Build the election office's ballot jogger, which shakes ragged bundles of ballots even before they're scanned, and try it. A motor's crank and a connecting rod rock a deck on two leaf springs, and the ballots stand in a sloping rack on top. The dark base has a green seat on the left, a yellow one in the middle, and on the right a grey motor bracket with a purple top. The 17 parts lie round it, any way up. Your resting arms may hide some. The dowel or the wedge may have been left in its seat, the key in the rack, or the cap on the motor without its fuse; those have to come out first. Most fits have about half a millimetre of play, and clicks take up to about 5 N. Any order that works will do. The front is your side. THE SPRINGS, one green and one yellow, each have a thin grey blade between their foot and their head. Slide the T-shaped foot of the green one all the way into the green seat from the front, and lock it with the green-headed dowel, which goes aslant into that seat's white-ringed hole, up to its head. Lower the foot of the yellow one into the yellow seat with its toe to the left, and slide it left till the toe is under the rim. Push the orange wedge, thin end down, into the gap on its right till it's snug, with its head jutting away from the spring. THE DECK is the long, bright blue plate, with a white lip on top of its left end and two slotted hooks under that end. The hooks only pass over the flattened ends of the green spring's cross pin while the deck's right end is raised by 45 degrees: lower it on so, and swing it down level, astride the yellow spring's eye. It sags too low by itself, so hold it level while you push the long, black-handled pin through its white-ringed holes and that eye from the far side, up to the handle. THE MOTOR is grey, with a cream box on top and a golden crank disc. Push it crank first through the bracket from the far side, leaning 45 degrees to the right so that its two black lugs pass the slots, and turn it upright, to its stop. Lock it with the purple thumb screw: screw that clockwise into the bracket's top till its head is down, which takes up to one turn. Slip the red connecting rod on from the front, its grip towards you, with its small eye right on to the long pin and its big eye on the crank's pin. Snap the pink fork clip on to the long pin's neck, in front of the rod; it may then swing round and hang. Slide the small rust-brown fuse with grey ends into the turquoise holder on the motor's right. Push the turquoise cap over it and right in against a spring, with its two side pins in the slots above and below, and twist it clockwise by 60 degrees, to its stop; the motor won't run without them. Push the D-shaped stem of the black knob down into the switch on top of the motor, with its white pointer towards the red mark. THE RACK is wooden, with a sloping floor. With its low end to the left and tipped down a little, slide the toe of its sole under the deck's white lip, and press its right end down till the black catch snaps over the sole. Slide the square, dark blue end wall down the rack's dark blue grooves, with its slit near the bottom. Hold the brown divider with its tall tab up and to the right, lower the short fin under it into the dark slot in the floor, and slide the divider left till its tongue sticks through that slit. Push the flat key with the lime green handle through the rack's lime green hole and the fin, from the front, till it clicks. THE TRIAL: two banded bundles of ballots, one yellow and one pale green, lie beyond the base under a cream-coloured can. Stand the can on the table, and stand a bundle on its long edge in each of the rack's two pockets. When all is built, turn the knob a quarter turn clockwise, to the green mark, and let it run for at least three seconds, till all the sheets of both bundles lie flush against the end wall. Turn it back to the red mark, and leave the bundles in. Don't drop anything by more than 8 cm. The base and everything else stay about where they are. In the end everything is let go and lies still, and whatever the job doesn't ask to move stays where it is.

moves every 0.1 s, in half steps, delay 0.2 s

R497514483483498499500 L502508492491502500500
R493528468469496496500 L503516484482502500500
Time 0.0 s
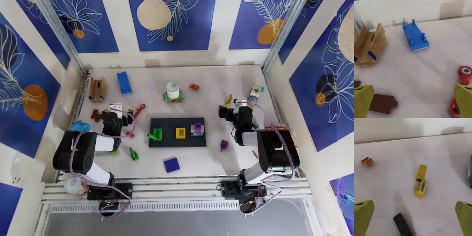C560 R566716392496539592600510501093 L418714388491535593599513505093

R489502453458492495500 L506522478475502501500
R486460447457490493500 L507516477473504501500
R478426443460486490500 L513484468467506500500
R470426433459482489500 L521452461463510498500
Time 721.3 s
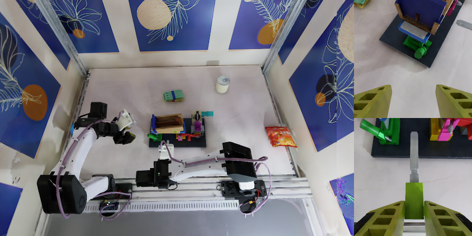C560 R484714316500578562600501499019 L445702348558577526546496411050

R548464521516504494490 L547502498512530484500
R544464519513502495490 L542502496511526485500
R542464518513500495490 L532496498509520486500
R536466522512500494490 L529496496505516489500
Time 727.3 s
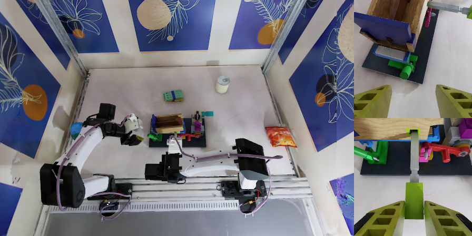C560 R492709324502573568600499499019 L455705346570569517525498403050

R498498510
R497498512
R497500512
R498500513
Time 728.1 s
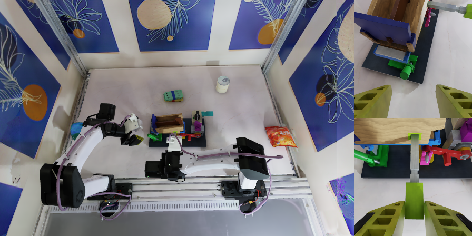C560 R492708326501573568600499499019 L455705346570569517525498403050

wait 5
R502500505503502499490
R503498508
R503496512504502500490
R504494515507502499490
R503492517509502500490
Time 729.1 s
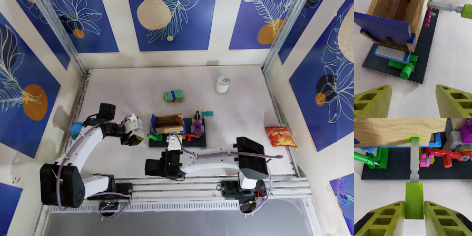C560 R492708327501573568600500498019 L455705346570569517525498403050

R504490520510502498490
R503490521510502498490
R504490524510502498490
R502492528510502498490
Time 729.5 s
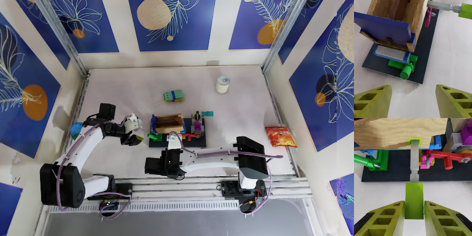C560 R492708328501573568600500498019 L455705346570569517525498403050

R503492530509502500490
R503492530509502500490
R504492529509502500490
R505490527509504500490
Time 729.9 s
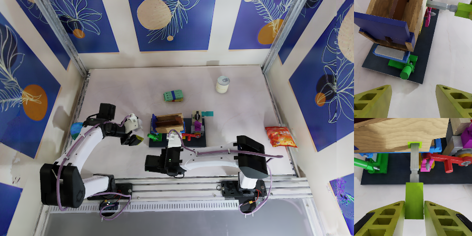C560 R492708330502573569600500498019 L455705346570569517525498403050

R506490525509504500490
R507490523509504500490
R505490522508504502490
R505490522508504502490
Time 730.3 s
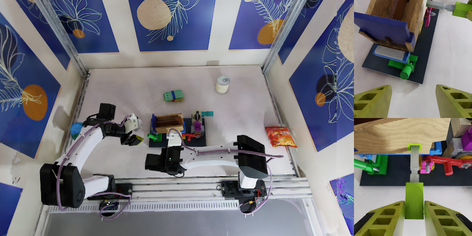C560 R492708331502573569600499498019 L455705346570569517525498403050

R506490520508504502490
R506490520509506500490
R506492520509506500490
R507492519509504500490
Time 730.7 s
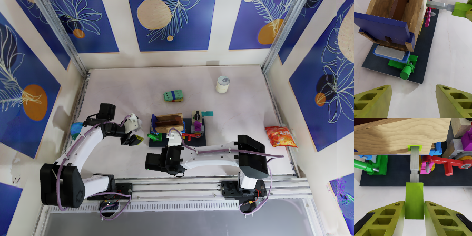C560 R492708331502573569600499498019 L455705346570569517525498403050

R505492518508504502490
R505492518507504499490
R506492516507504499490
R506492516507504499490
R505492518507504499490
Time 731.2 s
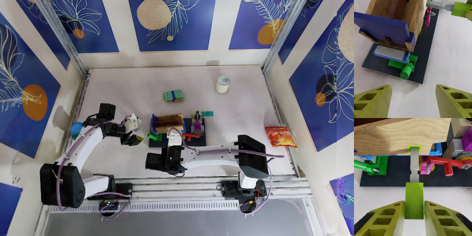C560 R492708331501573569600499499019 L455705346570569517525498403050

R505492518507504499490
R505492518507504499490
R504492515507506499490
R504492515509506500490
R503492517508506502490
R502492519506504501490
R499494520504502500490
R499494526
R500494533
R499496530
R501496531506502501490
R501496531506502501490
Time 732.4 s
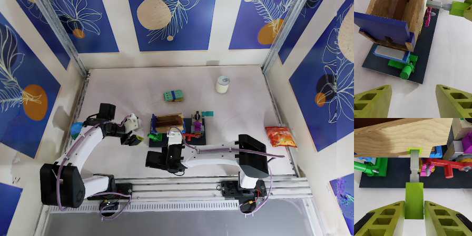C560 R492708333501573568600499499019 L455705346570569517525498403050

R501496531506504501490
R502496528506504501490
R505496522506504501490
R503496521506506501490
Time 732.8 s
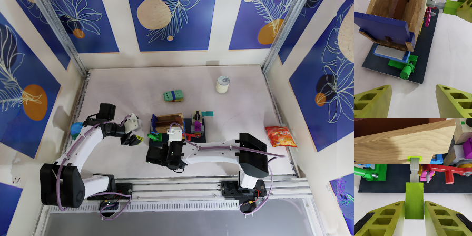C560 R492708336501573568600499499019 L455705346570569517525498403050

R503496517507504499490
R504496515507504499490
R502496514507504499490
R503496512506504501490
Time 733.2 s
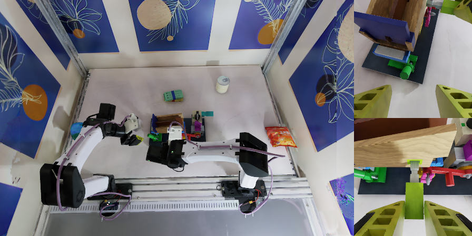C560 R492708337501573568600499499019 L455705346570569517525498403050

R503496512506504501490
R504496511507504499490
R504496511507504499490
R503496508505504498490
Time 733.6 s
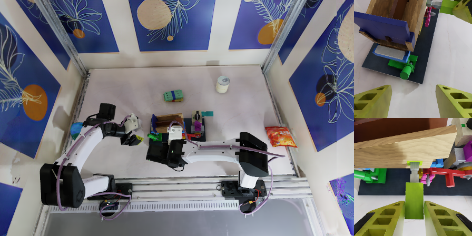C560 R492708337501573568600500498019 L455705346570569517525498403050

R503496508505504498490
R503496508505504498490
R503496508505504498490
R503496508504502500490
R501496507504502500490
R501496507504502500490
R503496508
R503496508
R503496508
R503496508
R504496506
R504496506
R502496510
R501496512
R499496517
R499496521
R501496527
R501496531
R501496529
R501496525
R501496521
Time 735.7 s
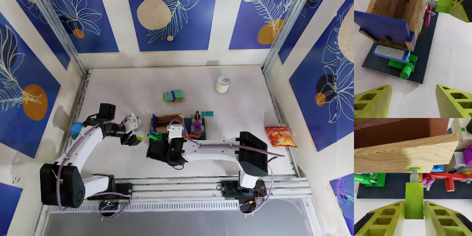C560 R492708339502573568600499499019 L455705346570569517525498403050

R501496516
R501496512
R501498512
R500498509
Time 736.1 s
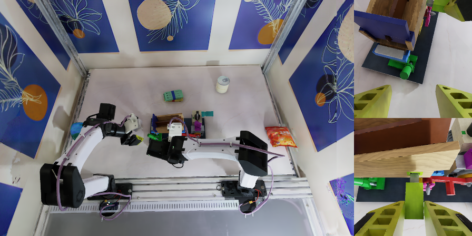C560 R492708341502573568600499498019 L455705346570569517525498403050

R500496509
R500498509
R500498509
R500498509
R501498507
R501498507
R501498507
R501498507
R501498507
R500498509
R499498511
R499498515502500501490
R498500519
R500498522
R502498528504500502490
R503494530507502503490
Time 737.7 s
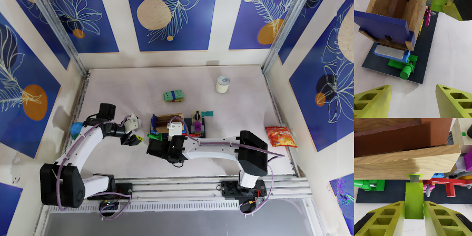C560 R492708342502573569600499499019 L455705346570569517525498403050

R505492522508502502490
R506494516506502501490
R506494516505502503490
R502496510504500502490
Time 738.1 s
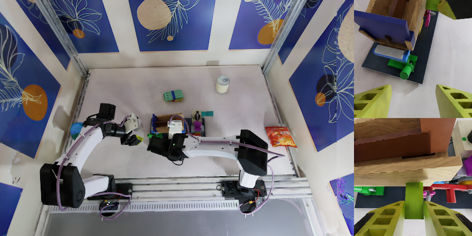C560 R493708344502572569600499498019 L455705346570569517525498403050

R500500504502500501490
R501500503500498500490
R500502500
R500502500
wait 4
R503502499498498499526
R504502500498500499526
R506502496498500499522
R489514464484492501500
R490510451482492500500
R493500441483494499500
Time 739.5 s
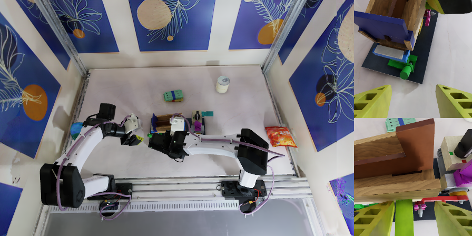C560 R496706349507567574600498493044 L455705346570569517525498403050

R490486429483492499500
R489474417481490498500
R482476416479486499500
R471484417474482503500
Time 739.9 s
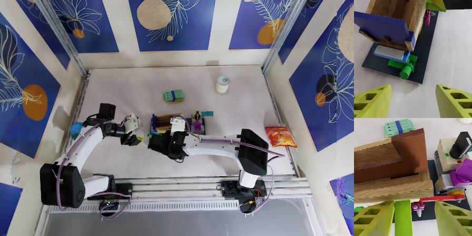C560 R496703348509564576599499489045 L455705346570569517525498403050

R472500425471482504500
R475510431470482503500
R478518434470482503500
R475518435469482505500
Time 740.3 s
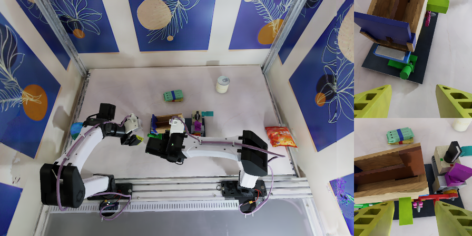C560 R496698346509561578599499489045 L455705346570569517525498403050

R475518435469482505500
R475518435467482504500
R477518441469484505500
R483518452469488505500
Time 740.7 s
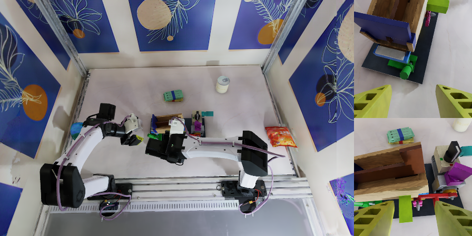C560 R495698344509561578600498491045 L455705346570569517525498403050

R489520464472492507500
R491522472476494504500
R491524476479496503500
R492522480482496500500
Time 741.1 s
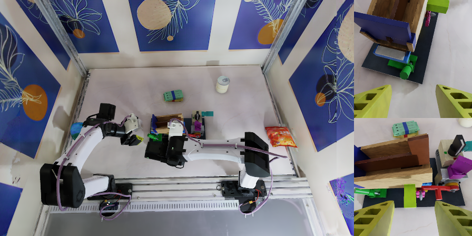C560 R494697340505565575600499495045 L455705346570569517525498403050

R493518486486498502500
R494514490491498500500
R495510496
R498506499
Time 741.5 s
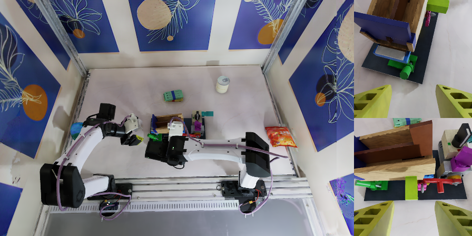C560 R493699338503571571600500496045 L455705346570569517525498403050

R497504501
hold
hold
hold
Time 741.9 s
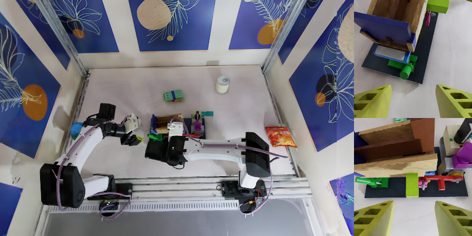C560 R493700337502572569600500497045 L455705346570569517525498403050

hold
R499504502
hold
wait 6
R510490489499502497500 L497498516502502501540
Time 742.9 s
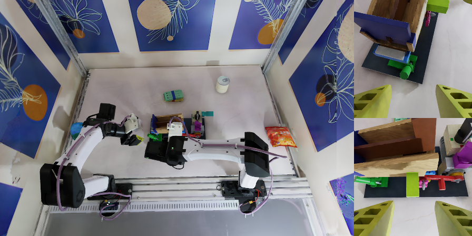C560 R493700337503572569600499497045 L455705346570569517525498403050

R520484476497502492500 L495496533504504502540
R526478468491500487500 L490494562504504502523
R533478467484498483500 L488486585506504501500
R536482471481500484500 L487484587507504499500
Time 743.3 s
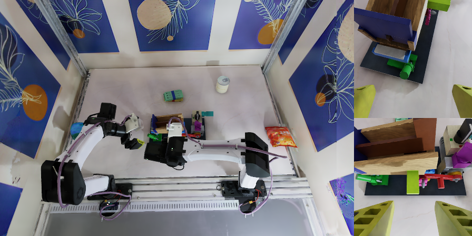C560 R493698335503572569600497499045 L455706348570570515524497403090

R542494478473496483500 L488486585505504498500
R545502484467494482500 L487488587504504497500
R549506490462492482500 L488488590502504496500
R550500497462490486500 L487488591503504495500
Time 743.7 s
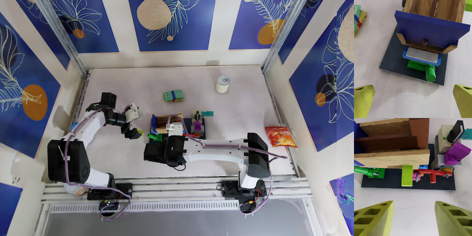C560 R495695332506576564600491502045 L453706361569571515524498403091

R551496500462488491500 L489488588501504494500
R550492497461486495500 L489488588501502494500
R541488493468488498500 L492490563
R544492492469484501500 L502496561
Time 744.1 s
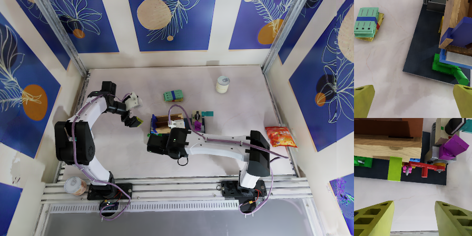C560 R501697333511585552598483508045 L451705377569571515523498403091

R545494493468482502500 L511502565
R553494496464480505500 L518504584
R545498493471484504500 L513506561
R543504489471480506500 L529510551498502495500
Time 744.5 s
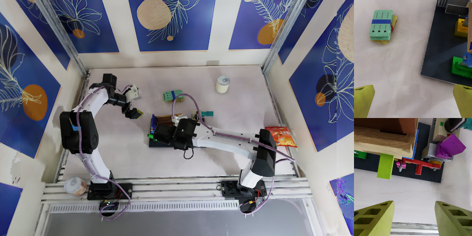C560 R505696335508590542597483517045 L450706388569570516524500403091

R545508490471476510500 L544516552
R550508493469474514500 L556522569
R536502495477480516500 L543520554
R527498495481476522500 L542522556
